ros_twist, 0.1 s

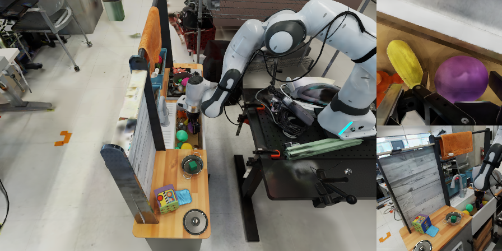R 603 -157 -66, 0 0 -100, -34 94 -1, 85. Camera 620 634 895, 1 -64 -77, -100 -3 1

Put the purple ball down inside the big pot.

twist: {linear: {x: 0.000, y: -0.005, z: 0.006}, angular: {x: 0.00, y: 0.00, z: 0.00}}
gripper: {position: 0.085}
